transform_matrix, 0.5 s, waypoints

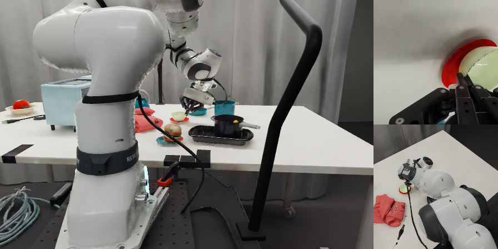R 729 -219 44, 40 32 -86, 7 93 37, 3. Camera -485 -121 338, 96 -8 -28, -8 -100 0
matrix: -0.914 0.070 0.400 0.729 0.209 0.926 0.316 -0.219 -0.348 0.372 -0.861 0.044; gripper: 0.003

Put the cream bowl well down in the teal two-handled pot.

matrix: -0.855 0.248 0.455 0.744 0.309 0.949 0.063 -0.271 -0.416 0.195 -0.888 0.200; gripper: 0.000
